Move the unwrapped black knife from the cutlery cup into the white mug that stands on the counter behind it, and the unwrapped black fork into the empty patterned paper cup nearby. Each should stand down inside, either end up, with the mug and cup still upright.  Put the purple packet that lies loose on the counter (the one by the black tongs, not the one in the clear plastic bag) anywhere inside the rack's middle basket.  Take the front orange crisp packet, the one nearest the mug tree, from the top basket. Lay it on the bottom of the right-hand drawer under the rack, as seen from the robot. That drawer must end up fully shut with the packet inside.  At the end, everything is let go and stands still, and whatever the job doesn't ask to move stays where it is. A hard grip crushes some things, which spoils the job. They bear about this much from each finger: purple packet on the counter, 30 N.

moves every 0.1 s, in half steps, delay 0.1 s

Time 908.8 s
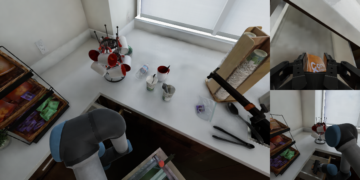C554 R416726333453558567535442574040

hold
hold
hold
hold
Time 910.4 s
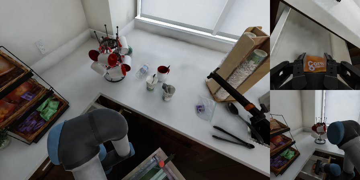C554 R420720327453558567535443574040

R502494498
R502496500
hold
hold
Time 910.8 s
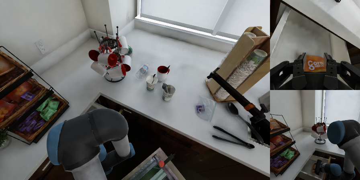C554 R420719327453558567535443574040

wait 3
R510494503498500498500
R545478510490500499500
R591454512480502498500
R643428503466504501500
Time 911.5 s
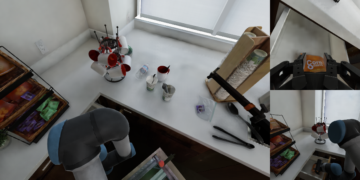C554 R423718328454559566535444575040

R683408479456506506500
R702396445451508515500
R697394411450512525500
R670402388455514532500
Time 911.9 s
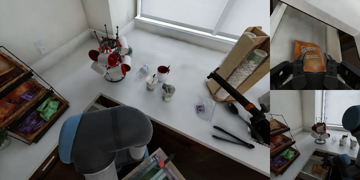C554 R445706326453569556538459583040

R630418384461514534500
R587440402473512531500
R552462431482510522500
R526480457489506513500
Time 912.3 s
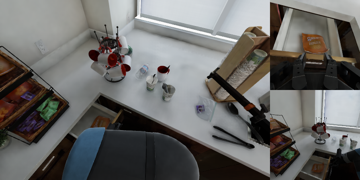C554 R461697313447570548547477585040

R512492477495504507500
R505498489
R501500494
hold
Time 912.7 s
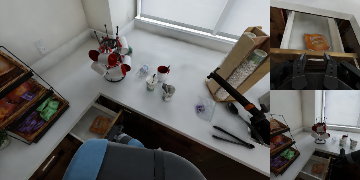C554 R462695310446569548549480585040

hold
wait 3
R501512506498500500500
R502540518490498503500
R501582532482498506500
